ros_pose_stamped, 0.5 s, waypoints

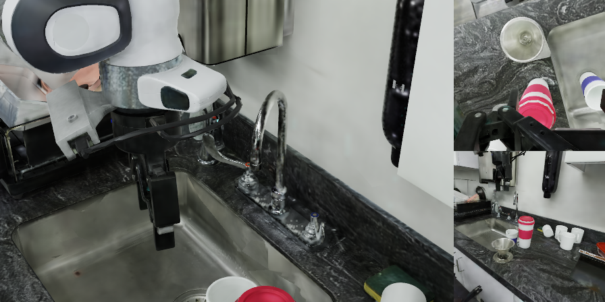R 392 -65 316, -4 -10 -99, 32 94 -10, 86. Camera 78 -637 830, 50 68 -53, 81 -59 0
pose: {position: {x: 0.3919, y: -0.0652, z: 0.3160}, orientation: {x: -0.163, y: -0.985, z: 0.050, w: 0.010}}
gripper: {position: 0.0862}

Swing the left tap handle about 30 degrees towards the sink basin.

pose: {position: {x: 0.5428, y: 0.0542, z: 0.2539}, orientation: {x: -0.287, y: -0.948, z: -0.026, w: -0.131}}
